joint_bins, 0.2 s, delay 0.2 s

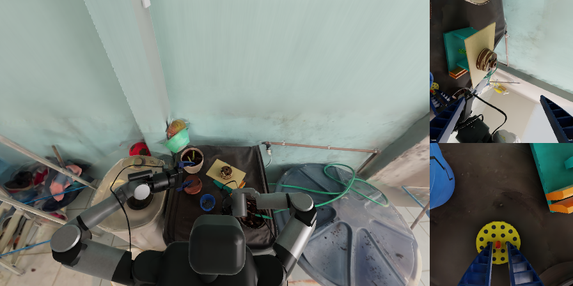R joints -91 -65 82 -129 -75 69 -30, 332 -105 17, 24 11 -96, 50 -86 3, 19. L joints -78 102 -61 -123 139 21 18, 430 103 278, 53 -77 -36, 47 -10 88, 101. Camera -51 -15 1063, 67 0 -75, 2 -100 1

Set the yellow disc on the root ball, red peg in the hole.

128 128 128 127 128 128 128 0 128 128 128 128 128 128 128 255
